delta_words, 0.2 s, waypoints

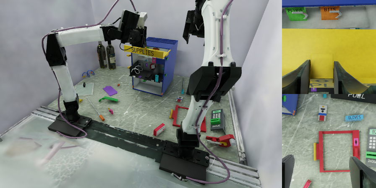R 236 187 660, 24 60 76, 95 2 -32, 60. L 11 255 850, 45 24 86, 88 1 -47, 24. Camera 627, 0 58 82, 100 0 0

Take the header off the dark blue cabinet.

R right 0 tipaway 0 close 1 L left 1 up 1 near 7 ccw 1 close 24
